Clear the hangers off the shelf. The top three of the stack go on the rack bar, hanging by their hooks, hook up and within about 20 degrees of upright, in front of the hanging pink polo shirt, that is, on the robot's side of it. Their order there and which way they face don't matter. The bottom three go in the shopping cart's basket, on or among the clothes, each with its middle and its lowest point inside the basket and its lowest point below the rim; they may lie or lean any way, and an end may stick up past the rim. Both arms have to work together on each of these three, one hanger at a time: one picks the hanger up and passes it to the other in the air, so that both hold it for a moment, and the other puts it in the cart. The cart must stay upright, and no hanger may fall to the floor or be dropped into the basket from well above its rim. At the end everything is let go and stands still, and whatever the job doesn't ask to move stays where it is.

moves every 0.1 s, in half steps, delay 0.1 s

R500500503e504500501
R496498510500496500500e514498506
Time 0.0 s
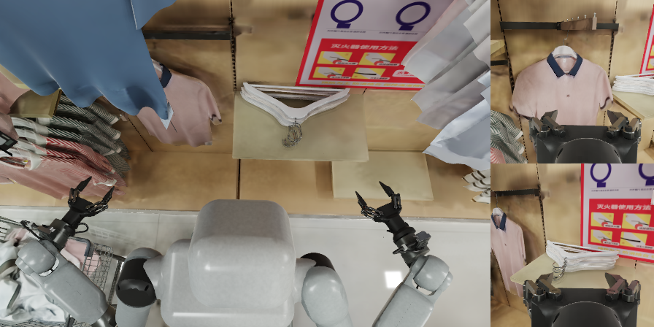C570 R591765329461528588592503539090e570760189 L372766332537528589593499462090e401783211

R490496521500494500500e528494512
R485494534500490500500e544492519
R480492542499486499500e558488528
R474490551499484496500e570484535
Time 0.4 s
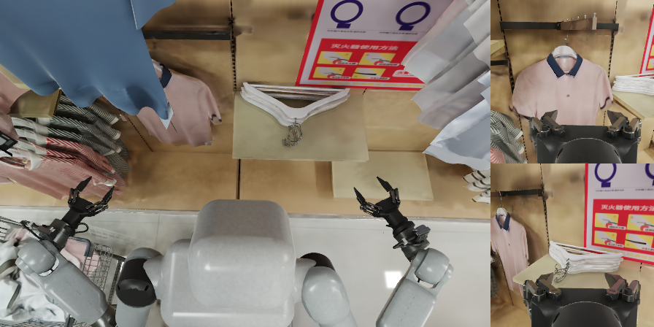C570 R588764335456529585589503545090e577759192 L372766332537528589593499462090e401783211

R465490559499482496500e579478543
R458492566497480497500e586472553
R452494572494478494500e592464566
R445498573494476491500e597456576
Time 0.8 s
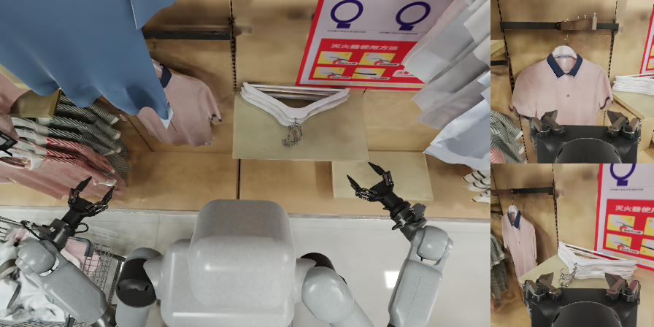C570 R581763347447532579583502555090e593753202 L372766332537528589593499462090e401783211

R438500574493474490500e595448586
R433504574490474490500e592438597
R428508573490474487500e588430607
R426516570487474484500e576422616
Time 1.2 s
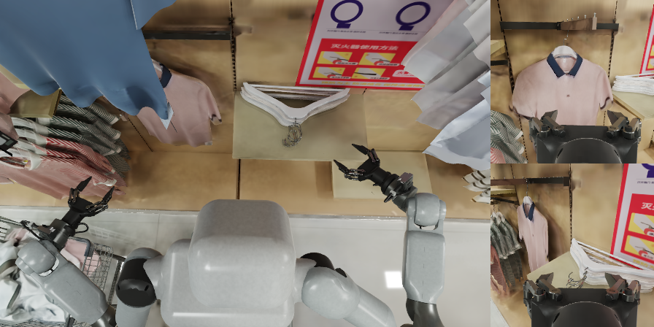C570 R569764362437540567573501568090e610741220 L372766332537528589593499462090e401783211

R423522567486474480500e568414624
R424528563486476477500e555406631
R424532557485476476500e539398635
R430538551485478473500e524394636
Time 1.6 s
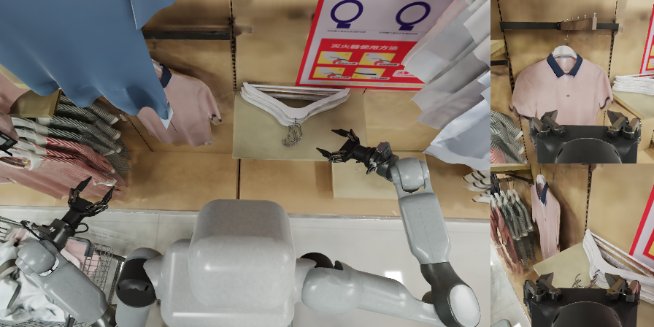C570 R553770375435557550560499580090e621722248 L372766332537528589593499462090e401783211

R437540550488480470500e507390636
R441548543488480467500e490392636
R453546543488482464500e473388633
R463538545492484463500e457388628
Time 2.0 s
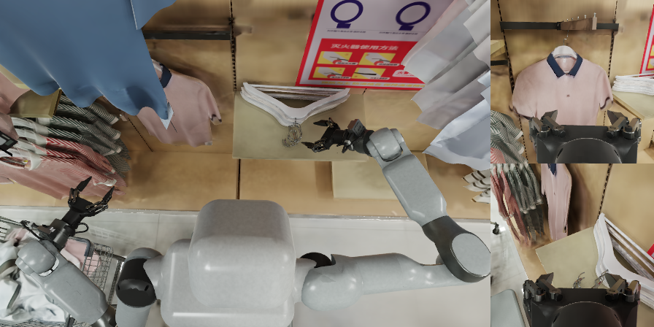C570 R544778384442572539551495586090e620703270 L372766332537528589593499462090e401783211

R468540542493486462500e443394619
R478536541495488460500e431400609
R484530541498488460500e421406599
R491522542499488462500e413412588
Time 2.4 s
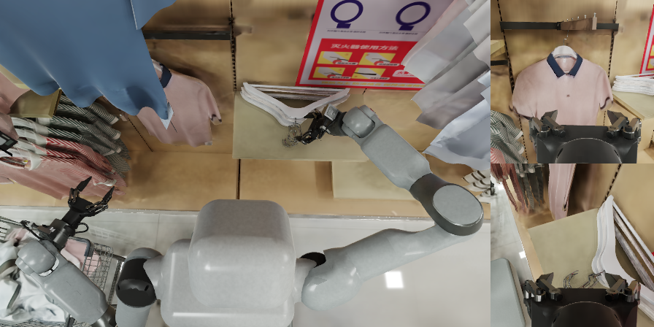C570 R540786392460586532541486590090e608684292 L372766332537528589593499462090e401783211

R495516541502490462500e408420578
R498508544505490465500e406428567
R499504540505490468500e407438557
R502498542506492469500e409446547
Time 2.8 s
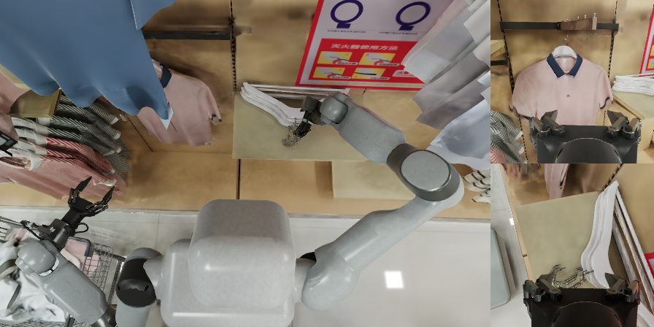C570 R540789400480593532531475592090e591670305 L372766332537528589593499462090e401783211

R501494538506494472500e415454538
R501490535506494475500e423462530
R502488531507494479500e435470522
R501488527506496483500e447476515
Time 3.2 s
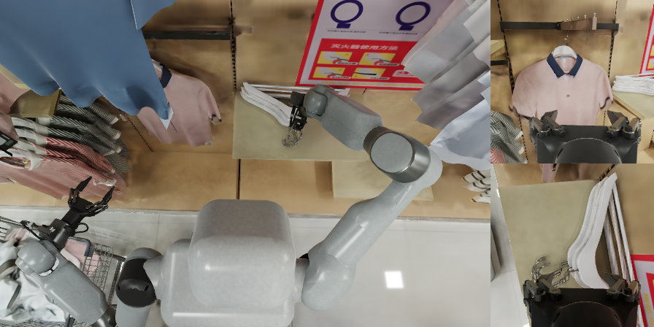C570 R540787407494593535523467592090e577663312 L372766332537528589593499462090e401783211

R501490518504496487500e460484511
R501494513504498493500e477490505
R500496506e490496501
hold
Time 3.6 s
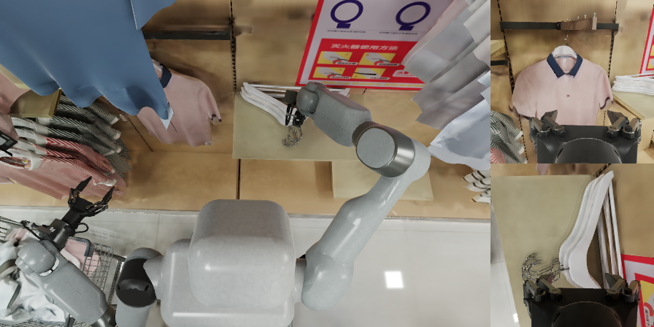C570 R540786410499593538519463591090e571660314 L372766332537528589593499462090e401783211

hold
hold
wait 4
R498516507487500498474
R497530517476500498474
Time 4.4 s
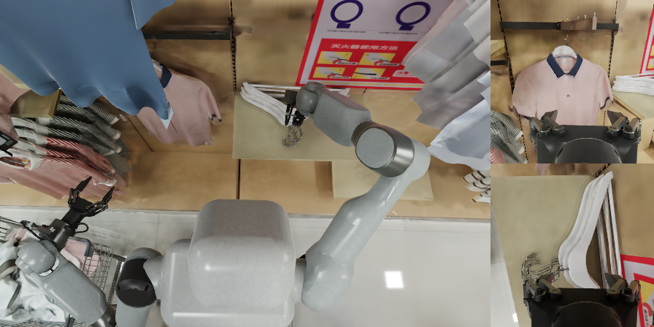C570 R540787409499594534519467592083e568662317 L372766332537528589593499462090e401783211

R494542531470500498482
R494550534465500498495
R494552534467498498500
R497548531475498497500
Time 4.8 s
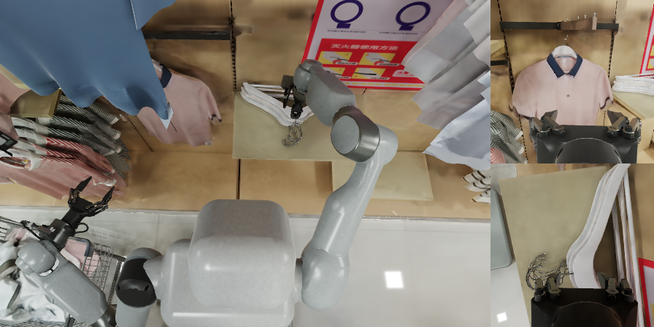C570 R538795414499599510519490598065e558672327 L372766332537528589593499462090e401783211

R500534520486500497500
R500530514492500497500
R498526507492500500500e497548520
R500526506493500498500e504544516
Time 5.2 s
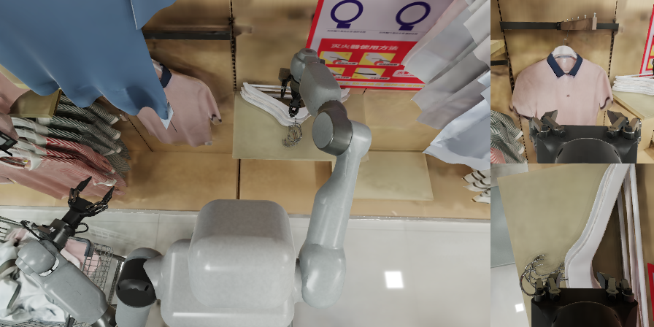C570 R538801417501600501518499598065e551684335 L372766332537528589593499462090e401783211

R496518501
R499514501
R501514499
R501514499
